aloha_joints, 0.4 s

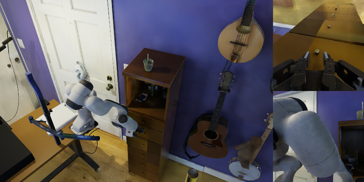R joints 43 -39 -125 -145 -15 177 40, 473 207 -551, 12 50 -85, -93 -24 -28, 30. Camera 1174 -675 858, -49 58 -64, 77 64 -1
[0.747, -0.686, -2.177, -2.523, -0.265, 3.090, 0.702, 0.35]

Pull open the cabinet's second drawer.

[0.777, -0.694, -2.203, -2.513, -0.265, 3.101, 0.704, 0.35]
